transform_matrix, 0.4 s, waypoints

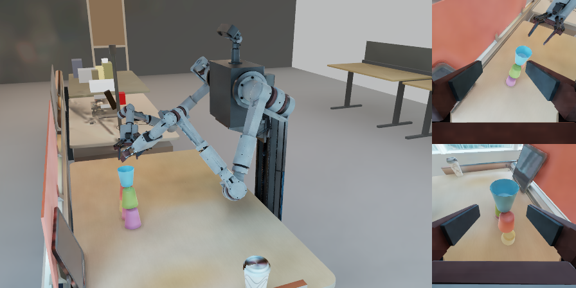R 583 -55 267, 21 79 -58, 97 -26 0, 77. L 609 207 378, 38 -66 -65, -87 -50 0, 71. Base. Head 0 50. Camera 807 1665 956, -34 -87 -34, -93 37 0
right matrix: 0.150 0.965 0.215 0.583 0.556 -0.262 0.789 -0.055 0.818 0.001 -0.575 0.267; gripper: 0.077
left matrix: 0.320 -0.867 0.382 0.609 -0.562 -0.499 -0.660 0.207 0.762 -0.004 -0.647 0.378; gripper: 0.071
base: 0.000 0.000 0.000
head: 0.000 0.874

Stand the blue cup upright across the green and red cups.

right matrix: 0.149 0.965 0.214 0.583 0.554 -0.261 0.790 -0.056 0.819 0.001 -0.574 0.268; gripper: 0.078
left matrix: 0.320 -0.867 0.383 0.609 -0.562 -0.499 -0.660 0.207 0.763 -0.004 -0.647 0.378; gripper: 0.072
head: 0.000 0.871
